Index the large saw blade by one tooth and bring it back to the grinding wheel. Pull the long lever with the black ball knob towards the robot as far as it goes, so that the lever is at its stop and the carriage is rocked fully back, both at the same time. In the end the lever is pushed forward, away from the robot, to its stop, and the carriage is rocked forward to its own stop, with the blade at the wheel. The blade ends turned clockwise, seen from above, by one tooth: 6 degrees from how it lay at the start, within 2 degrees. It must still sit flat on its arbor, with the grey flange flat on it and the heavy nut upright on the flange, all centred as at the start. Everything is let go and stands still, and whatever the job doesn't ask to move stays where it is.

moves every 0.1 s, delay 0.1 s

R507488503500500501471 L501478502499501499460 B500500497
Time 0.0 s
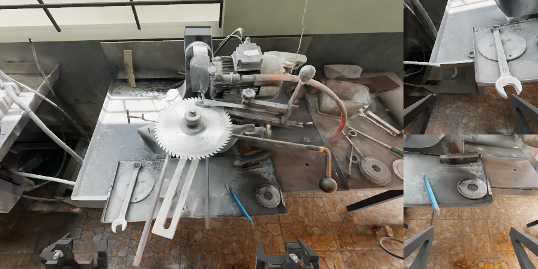C556 R550653260510554584599488496099e553630143 L415652264492552585598517499099e406629147

R515476507501501502471 L503455504499503498460
R522464511503502502483 L504433511503504498460
R528457515504502501500 L501426516505503499460
R526457516504501501500 L506429519504503499460
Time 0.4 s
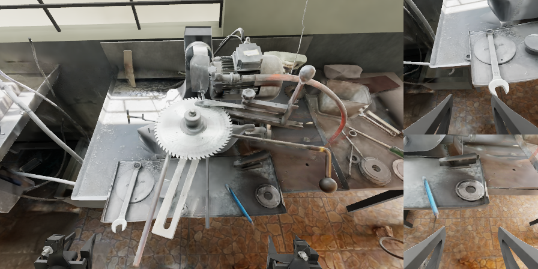C556 R553648261508556583600492496069e555629144 L417639264496558582599514495042e404628150

R524460513504501501500 L511435518502503498466
R524461512504502501500 L516438522502503498485
R524461512503502501500 L521440525503504498500
R524460513503502501500 L528447528502505497500
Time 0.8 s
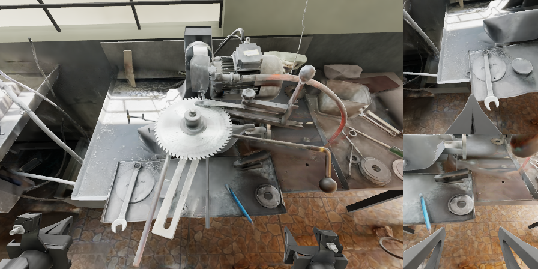C556 R561634265506554584600496495070e561626149 L420615272499558581599511493000e405624166

R525459513504502501500 L536452530501505497500
R524460512503502501500 L540460533500505497500
R524461511503502501500 L540467536499505498500
R519466510503501501500 L536478533499504498500
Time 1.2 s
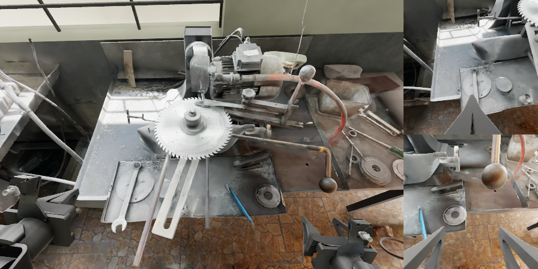C556 R569622269506553585600499494070e565624154 L433598283506558581599507487000e411618183

R517473507 L532484529499503499500
R514479505502501501500 L530490525498503499500
R511482505 L531491527498503499500
R511484505 L532490528498503499500
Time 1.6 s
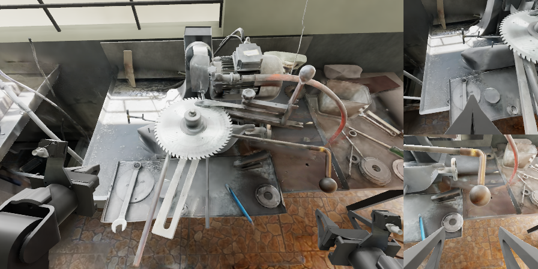C556 R573615271505551586600501493070e568621157 L444593293510559580599504484000e418611194

R509486504 L532492527498503499500
R509489503 L532495527498503499500
R507492502 L532497527498503500500e510476524
R505494502 L531498526498503500500e508475523
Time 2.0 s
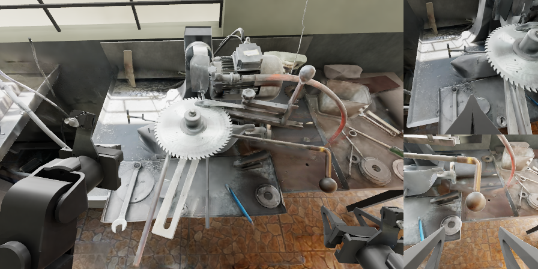C556 R574613271505551586600500493070e569621158 L455590303513560579598501482000e424604202

R505495501 L521499517499503501500
R505494502 L517501514499502500500
R505494502 L518501513499502499500
R504495501 L520499513498503499500
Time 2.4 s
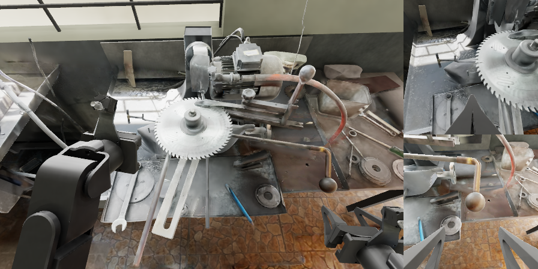C556 R574612272506551586600500493070e569621159 L461591309515561578598501481000e427598208

R503498500 L519496511e502484512
L514498509e499486510
L509499508
L506500507
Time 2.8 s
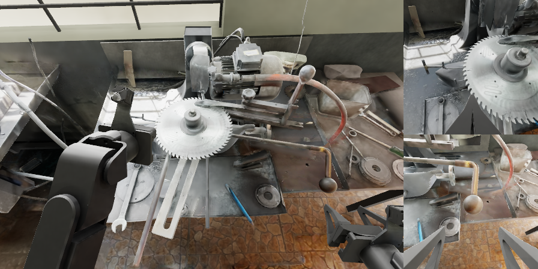C556 R575611272506550586600500493070e569620159 L467590312517561577598499478000e428594211

L508498507
L509498506
L511497506500502500500e498488507
L510497504e496489506
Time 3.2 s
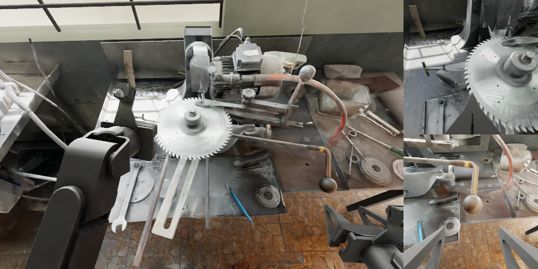C556 R575611272506550586600500493070e569620159 L469590314519562576598497479000e429592212

L503497503
L496498503
L496499502
L498498502
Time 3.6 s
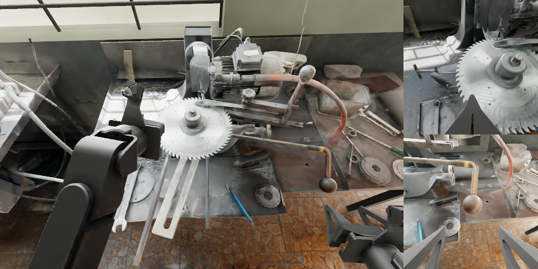C556 R575611272506550586600500493070e569620159 L470590315519562576597498477000e429590213

L499498502
L500498501
hold
hold
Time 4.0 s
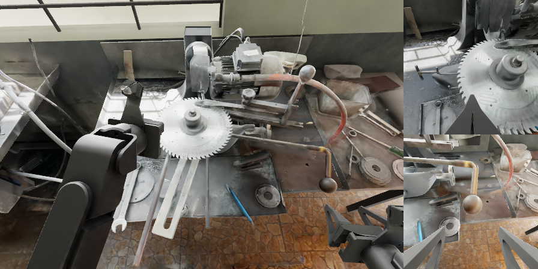C556 R575611272506550586600500493070e569620160 L470590315518562577597499477000e428590214

hold
R501507513
R503514527
R504518532
R501520533
R501523533
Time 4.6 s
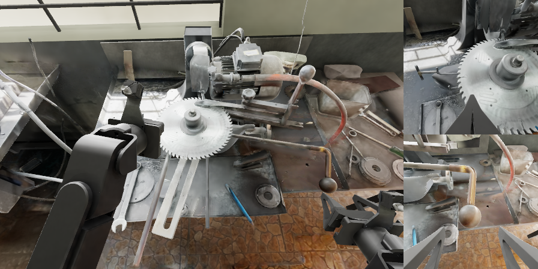C556 R578615281506548587600501492070e570618165 L470590315518562577597499477000e428590214

R499518522 Le493496502
R498514515 Le492495502
R497512514 L497498501
R496510513 L500496501
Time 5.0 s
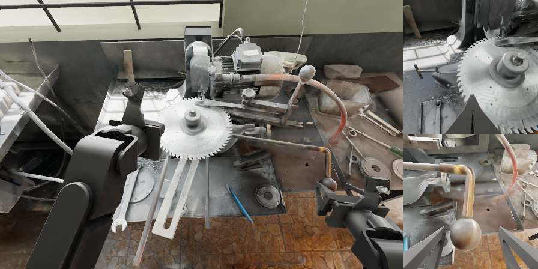C556 R579620288506549587600501492070e570615171 L470590315518562576597500477000e427589214

R496506509 L502497500
R495503505500499500460 L502499500
R494502504500499499460
R495501503500500499460
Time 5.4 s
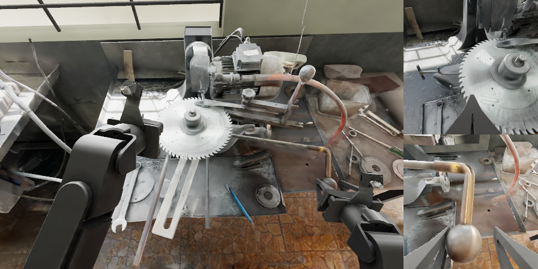C556 R577621291504550587600501494038e570614172 L469590315518562577597499478000e426589214

R501501501500501500463
R502501501500501499463
R502500501500501500463
R499507494500503500490 L500503507
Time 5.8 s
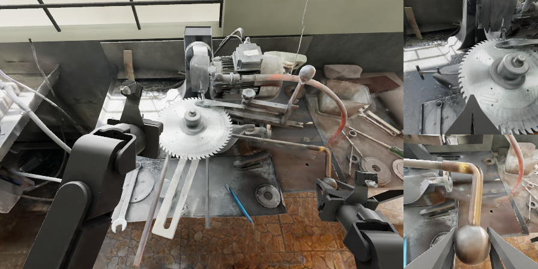C556 R577621291504550587600501494039e569615172 L470590315518562576597499477000e426588215

R496513487500504500490 L501506515
R494519480500505500490 L501512518
R492526475500505499490 L501518517
R491531473499505499490 L505522513497500500500
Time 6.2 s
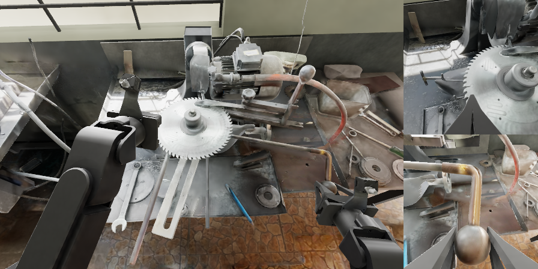C556 R576621287510545589599501489039e566618168 L468591322517560578598500478000e427584217

R490539470497505500490 L505524511497500500500
R490542471495504501490 L504522507e502491504
R490544471493504501490 L503521503e500494503
R491540474493503501490 L500520501
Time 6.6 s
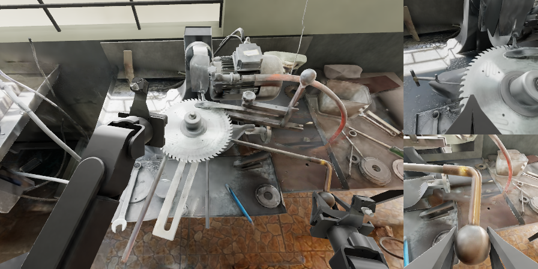C556 R573623281515540590599501483039e562622162 L471598325519561577597499477000e428580218

R491539476492503501490 L498520500
R493539479492502501490 L500521498
R494539481491501501490 L501523495
R495539482491501501490 L501521495
